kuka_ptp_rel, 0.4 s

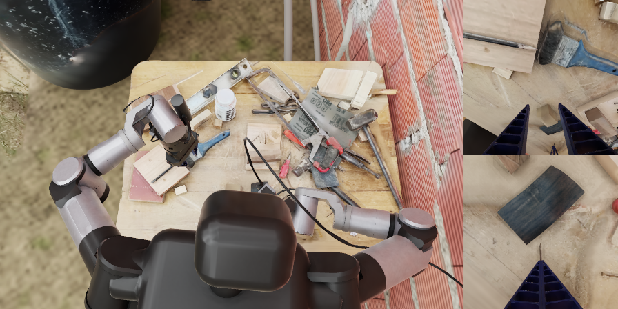R joints -41 -62 71 -133 -39 70 -56, 225 -151 42, 16 20 -97, 77 -64 0, 2. L joints -54 50 -44 -96 75 91 -20, 361 146 127, -7 -13 -99, 86 -50 1, 41. Camera 15 -2 1302, 30 1 -95, 7 -100 1

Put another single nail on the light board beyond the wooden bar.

R: PTP_REL {A1 -0.86, A2 0.64, A3 -2.10, A4 -0.42, A5 -1.45, A6 2.73, A7 4.64}
R: GRIP(0.0)
L: GRIP(41.6)
